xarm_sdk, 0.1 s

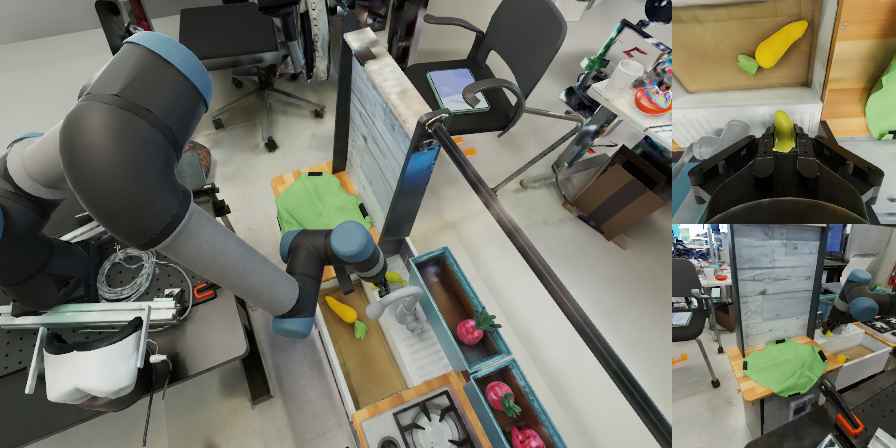R 700 -188 43, 33 -1 -94, 4 100 0, 26. Camera 473 -467 891, 17 48 -86, 94 -33 0
arm.set_servo_cartesian([700.5, -188.3, 43.4, -179.9, 19.5, 177.9])
arm.set_gripper_position(261)

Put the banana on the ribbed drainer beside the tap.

arm.set_servo_cartesian([710.2, -191.7, 28.0, -180.0, 19.6, 177.9])
arm.set_gripper_position(438)
